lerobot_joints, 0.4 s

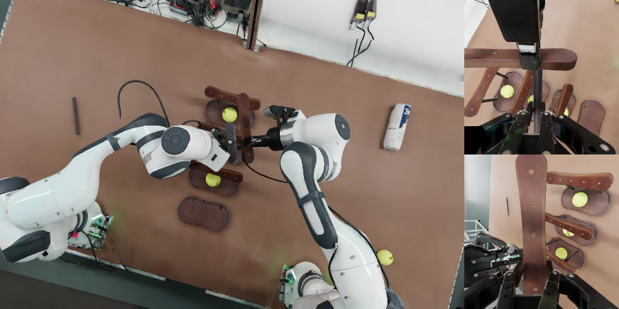R joints 21 6 6 -100 41 108 -5, 474 -97 416, -23 60 -77, 27 -72 -64, 41. L joints -43 11 -8 -96 -5 124 21, 436 -17 384, 11 -29 -95, -93 -36 1, 14. Camera 367 -64 1436, 6 1 -100, 28 -96 1
{"right_j1.pos": 21.4, "right_j2.pos": 5.5, "right_j3.pos": 6.0, "right_j4.pos": -99.9, "right_j5.pos": 41.3, "right_j6.pos": 107.8, "right_j7.pos": -4.6, "right_grip.pos": 48, "left_j1.pos": -43.1, "left_j2.pos": 11.1, "left_j3.pos": -8.2, "left_j4.pos": -95.5, "left_j5.pos": -5.2, "left_j6.pos": 124.2, "left_j7.pos": 20.6, "left_grip.pos": 16}

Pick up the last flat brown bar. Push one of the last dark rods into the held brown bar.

{"right_j1.pos": 21.4, "right_j2.pos": 5.6, "right_j3.pos": 6.0, "right_j4.pos": -99.9, "right_j5.pos": 41.3, "right_j6.pos": 107.9, "right_j7.pos": -4.7, "right_grip.pos": 1, "left_j1.pos": -43.7, "left_j2.pos": 11.1, "left_j3.pos": -8.3, "left_j4.pos": -93.9, "left_j5.pos": -4.3, "left_j6.pos": 122.3, "left_j7.pos": 18.5, "left_grip.pos": 0}
